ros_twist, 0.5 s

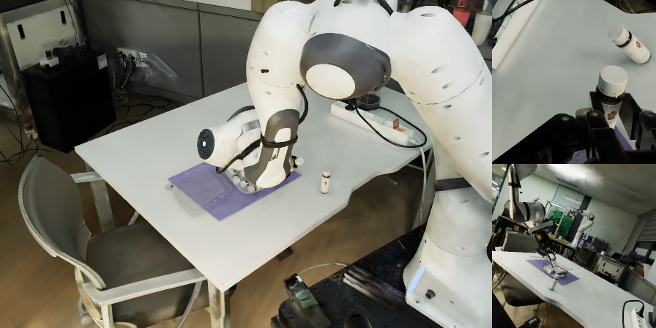R 482 21 123, 13 -83 -54, -66 33 -68, 22. Camera -307 679 836, 69 -44 -58, -54 -84 0

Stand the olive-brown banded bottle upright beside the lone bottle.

twist: {linear: {x: -0.033, y: -0.014, z: -0.041}, angular: {x: -0.16, y: 0.67, z: 0.26}}
gripper: {position: 0.000}
